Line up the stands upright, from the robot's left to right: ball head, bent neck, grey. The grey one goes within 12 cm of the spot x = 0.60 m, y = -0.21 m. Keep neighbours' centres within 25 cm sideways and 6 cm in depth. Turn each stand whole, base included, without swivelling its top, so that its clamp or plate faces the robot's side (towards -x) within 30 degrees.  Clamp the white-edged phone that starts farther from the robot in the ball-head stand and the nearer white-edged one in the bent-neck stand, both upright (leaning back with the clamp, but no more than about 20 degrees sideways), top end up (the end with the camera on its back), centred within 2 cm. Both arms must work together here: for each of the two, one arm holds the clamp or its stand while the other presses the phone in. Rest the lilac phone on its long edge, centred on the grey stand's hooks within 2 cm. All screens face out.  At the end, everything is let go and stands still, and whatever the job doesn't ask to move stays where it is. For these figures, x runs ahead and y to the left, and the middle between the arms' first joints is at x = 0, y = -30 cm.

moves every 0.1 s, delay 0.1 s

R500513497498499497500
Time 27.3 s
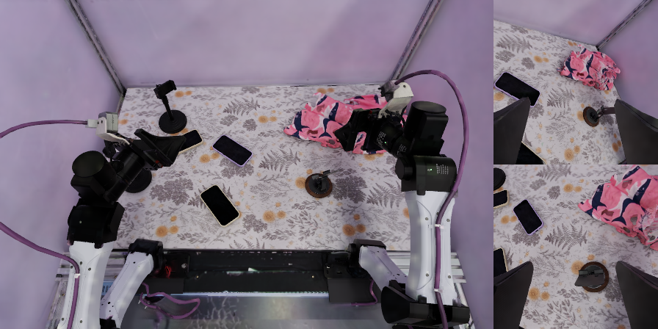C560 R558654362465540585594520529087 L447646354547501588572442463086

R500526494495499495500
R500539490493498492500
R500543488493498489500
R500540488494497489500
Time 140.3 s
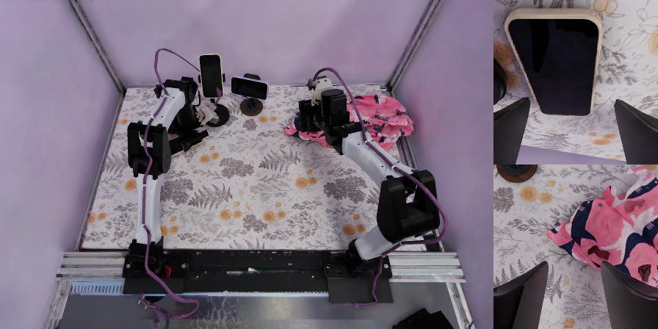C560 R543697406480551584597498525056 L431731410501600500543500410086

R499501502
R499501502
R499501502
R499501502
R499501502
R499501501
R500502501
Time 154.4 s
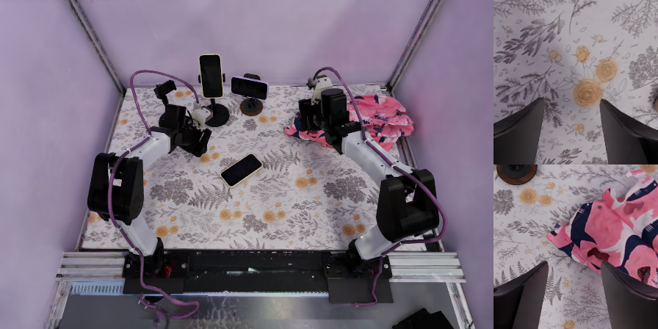C560 R543697407480550584597497525056 L447724401540573555579502439056

L472470538529497490500
L475467539530498490500
L474468539530498489500
L478474532525498491500
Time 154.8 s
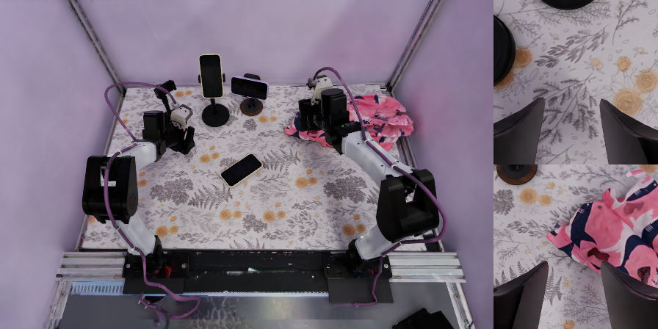C560 R543697407480550584597497525056 L437723408545557569583503444056

L470481532524496490500
L471485531524496489500
L466488533526495487500
L462488532526494487500
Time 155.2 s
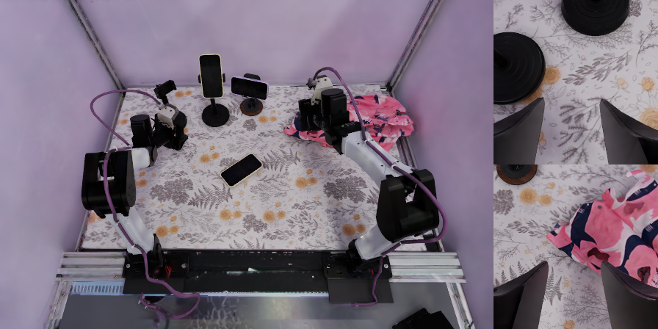C560 R543697407480550584597497525056 L429723415547539579585502448056

L469482528524495490500
L476476525523496492500
L481473522522497494500
L481477519520497495500
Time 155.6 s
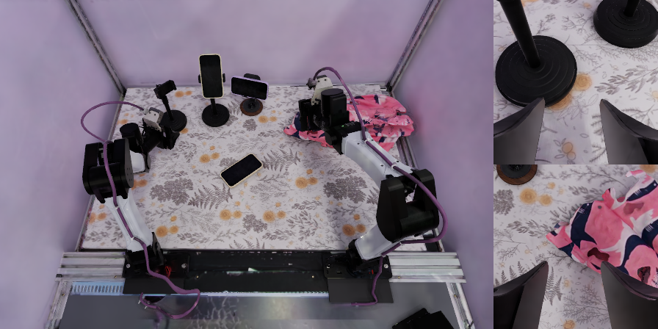C560 R543697407480550584597497525056 L420725421546522586588498453056

L480481517517497496500
L482480516516497497500
L483477517515497498500
L484476517515496499500
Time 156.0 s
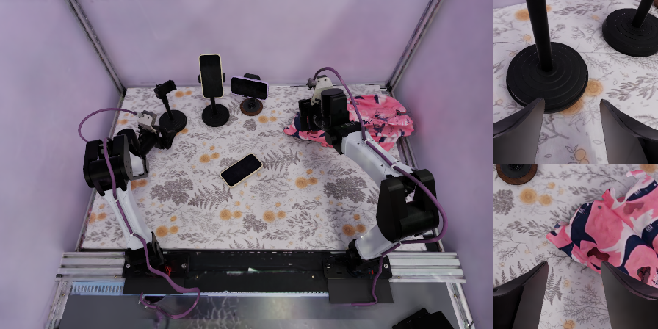C560 R543697407480550584597497525056 L416726423546513588589496454056

L483477517514496499500
L483480515513496499500
L483482515512496499500
L486482513511496500500
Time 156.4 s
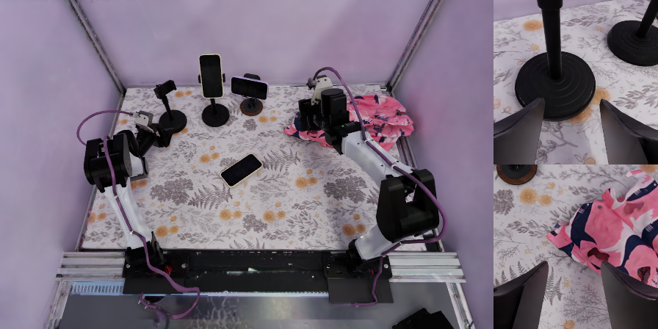C560 R543697407480550584597497525056 L414725425546506589589495455056

L488482511510496501500
L490481510509497502500
L490483509508497502500
L490484509508497502500
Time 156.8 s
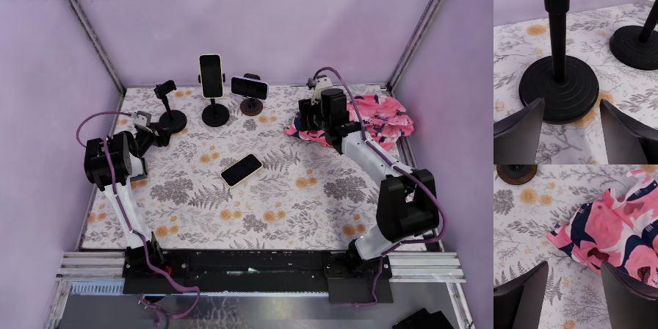C560 R543697407480550584597497525056 L414725425545504589589495455056

L489484509508496502500
L490486508507496502500
L492492505504497501500
L495497503
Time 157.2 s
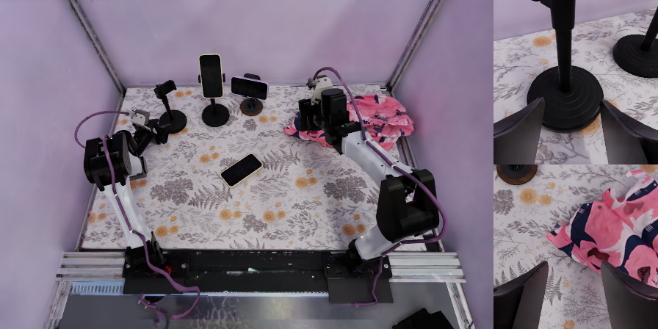C560 R543697407480550584597497525056 L412721427545499589589499455056

L497500502
L498502501
L499502501
hold
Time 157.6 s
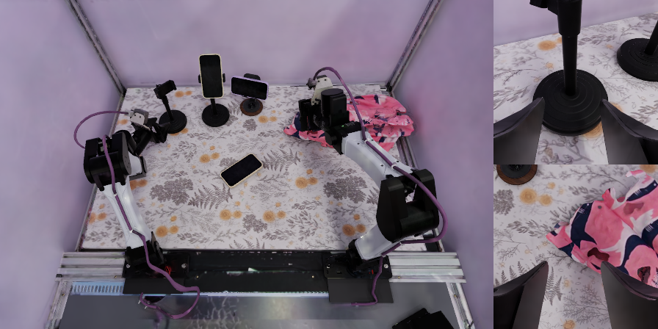C560 R543697407480550584597497525056 L411721428543498590590500457056

hold
hold
L502506505
L504511511
L507516518
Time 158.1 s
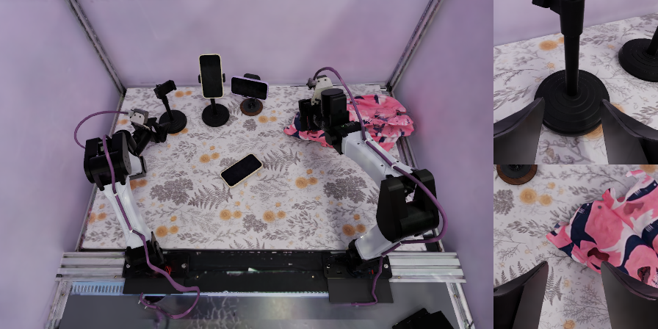C560 R543697407480550584597497525056 L411721429543498590590500457056

L510517521499499500500
L511514519
L513508517
L511506515
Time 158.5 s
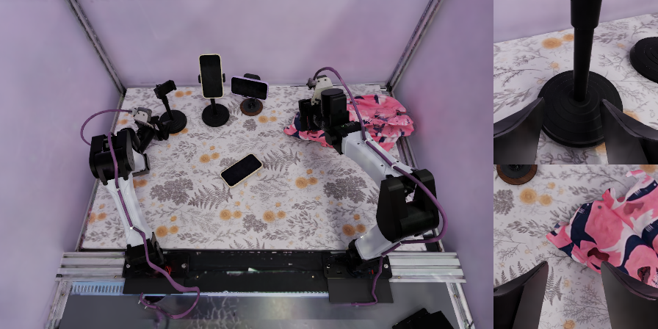C560 R543697407480550584597497525056 L412726435541498591591500459056

L509505513
L509505511
L509506508
L509506507
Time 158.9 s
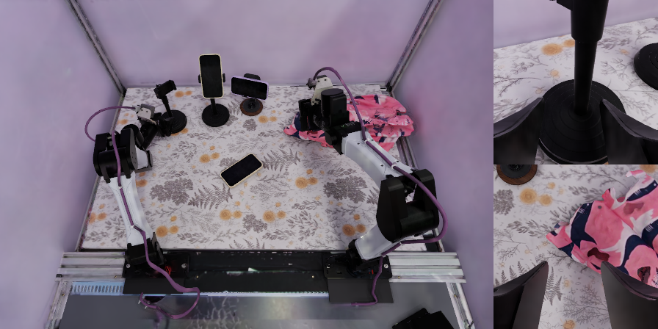C560 R543697407480550584597497525056 L413726439541497591591500459056

L509506508
L509506508
L509506506
L508505503
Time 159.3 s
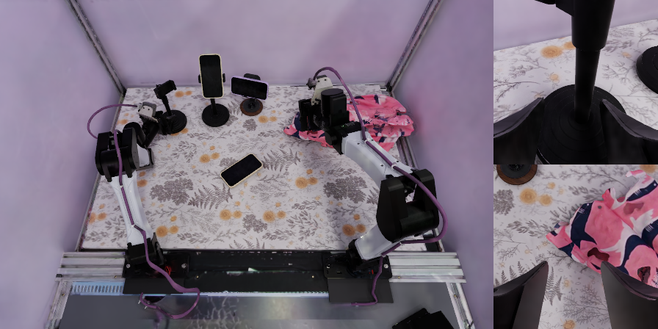C560 R543697407480550584597497525056 L414727441541497591591500459056

L507504501
L507503501
L507503501
L506503501499502501460
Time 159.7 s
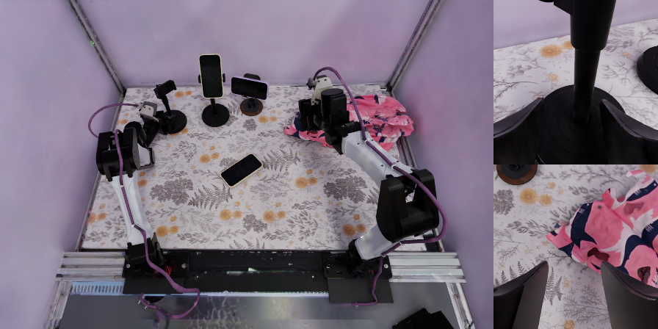C560 R543697407480550584597497525056 L415727442541498591591499459056

L504502500499501501460
L501501500499501501460
L499501499499500501482
L498501499500500500485
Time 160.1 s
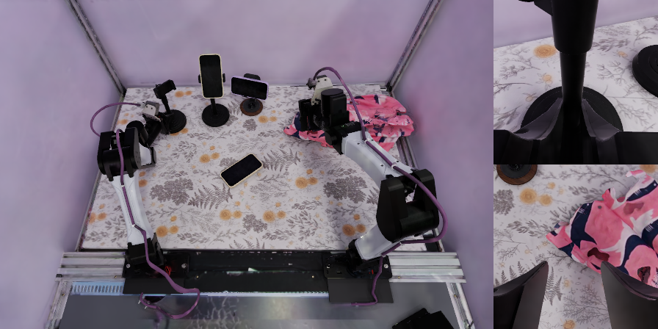C560 R543697407480550584597497525056 L416728442542499591591500458016

L499501499499500500485
L499501499499500500485
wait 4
R495504498498503501531 L501494499
R491507496495506502531 L501488499
